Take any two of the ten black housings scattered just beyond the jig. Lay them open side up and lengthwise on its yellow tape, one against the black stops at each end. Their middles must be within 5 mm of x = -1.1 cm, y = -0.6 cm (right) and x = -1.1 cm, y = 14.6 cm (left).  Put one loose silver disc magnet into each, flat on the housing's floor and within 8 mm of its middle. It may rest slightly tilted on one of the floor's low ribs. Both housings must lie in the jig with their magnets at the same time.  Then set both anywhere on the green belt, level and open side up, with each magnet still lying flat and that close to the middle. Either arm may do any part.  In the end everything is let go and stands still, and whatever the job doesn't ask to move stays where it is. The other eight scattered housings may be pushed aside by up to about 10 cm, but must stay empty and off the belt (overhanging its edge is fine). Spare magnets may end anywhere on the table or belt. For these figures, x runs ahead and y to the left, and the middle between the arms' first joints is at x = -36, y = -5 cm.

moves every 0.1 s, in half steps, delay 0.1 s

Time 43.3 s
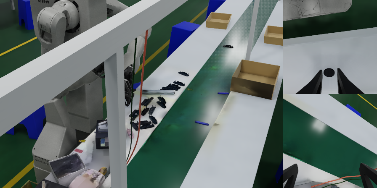C529 R490715622572562467492460409090e384743700 L479793727501600499554500584019e497706829

L496502502
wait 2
L499480498500500500506
L504460498
L524444504
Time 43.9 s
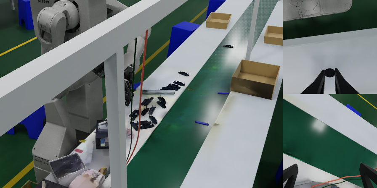C529 R490715622572562467492460409090e384743700 L477791727500600500554500584015e497706830

L550436508
L582456515500496496500
L591478519502496495500
L583494523
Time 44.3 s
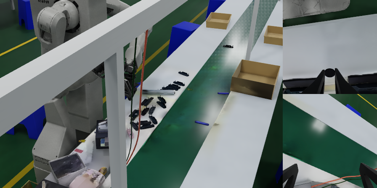C529 R490715622572562467492460409090e384743700 L487782729500600499553501585015e500700833

L583496521
L584494518
L585494518500496496500
L557494513e501488511
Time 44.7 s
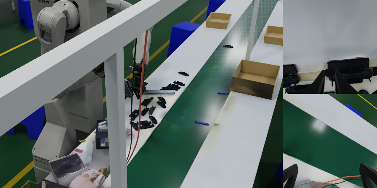C529 R490715622572562467492460409090e384743700 L499783732499600500553500585015e502696835

L545494512
L541498512
L538500511
L539498513
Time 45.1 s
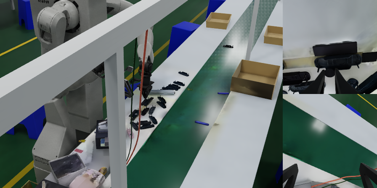C529 R490715622572562467492460409090e384743700 L508782733500600499552501585015e502694837

L530494508
L514500502
L504508498
L500510500
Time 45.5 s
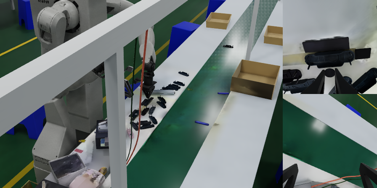C529 R490715622572562467492460409090e384743700 L512783735500600500552500586015e503693837

L500510500
L496512500
L496512500
L496510500
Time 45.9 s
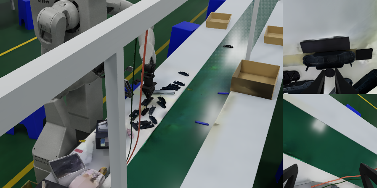C529 R490715622572562467492460409090e384743700 L512785735501600500552500585015e502694837

L497508499
L497506499
hold
hold
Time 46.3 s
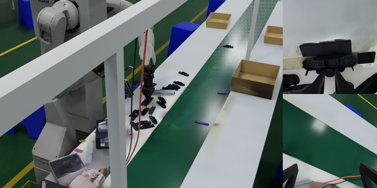C529 R490715622572562467492460409090e384743700 L511787735501600500552500585015e502694836

hold
hold
L499504503500498500500
L496510506
L495512504
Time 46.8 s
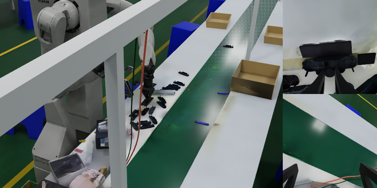C529 R490715622572562467492460409090e384743700 L511787735501600499551500586015e502695836

L495514504
L498510501
L499508498
L499504498500500500514
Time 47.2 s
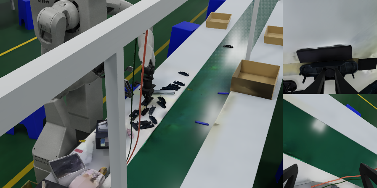C529 R490715622572562467492460409090e384743700 L511789735501600500551500586015e501695836

L498502501500500500507
hold
hold
hold
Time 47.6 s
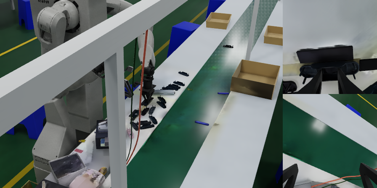C529 R490715622572562467492460409090e384743700 L511790735501600500551500586023e501695836

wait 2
L502482499
L504462498
L505458497502484504521
L510462498503468507521
L514472493504460509513
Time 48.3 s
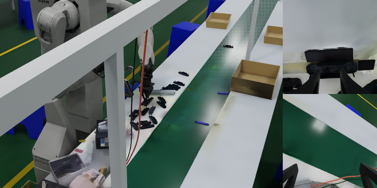C529 R490715622572562467492460409090e384743700 L508785735497600501545501589036e502694837

L512484497504462509500
L510492498504462509500
L507492497502460510500
L503494496501460511500
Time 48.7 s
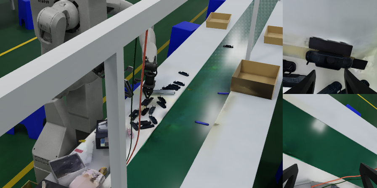C529 R490715622572562467492460409090e384743700 L511781735490599501515500599042e502694837

L499496498501462513500
L501498502501462513500e486510507
L504498500501460511500e484510508
L501500502499460512500
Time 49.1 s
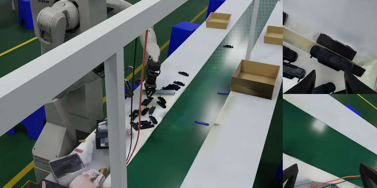C529 R490715622572562467492460409090e384743700 L512780734483599497491501600042e501695837

L497500504500462513500
L497500504497460512500
L506498504496460511500
L507498506496460511500
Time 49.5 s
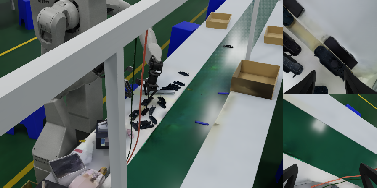C529 R490715622572562467492460409090e384743700 L511780733476596489461501592042e498696840

L503502507496460511500
L501502506496460511500
L501502506496462511500
L500500504493462510500
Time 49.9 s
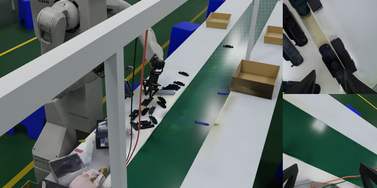C529 R490715622572562467492460409090e384743700 L511780733474594479440501580042e495695843

L502500504493460508500
L499502507493460508500
L497502508493460508500e464500528
L494502507491462509500e462502527
